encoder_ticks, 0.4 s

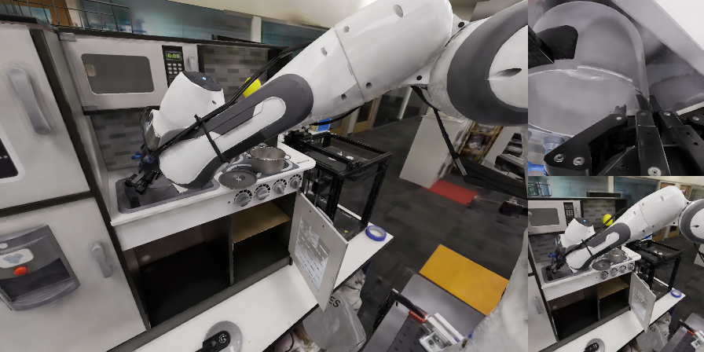R joints 17 29 12 -97 -4 161 -6, 717 388 543, 50 32 -81, -56 83 -1, 5. Camera 154 464 859, 66 -58 -48, -64 -77 5
2245,2376,2185,949,2003,3884,1985,5

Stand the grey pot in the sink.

2244,2387,2185,942,2006,3902,1975,28
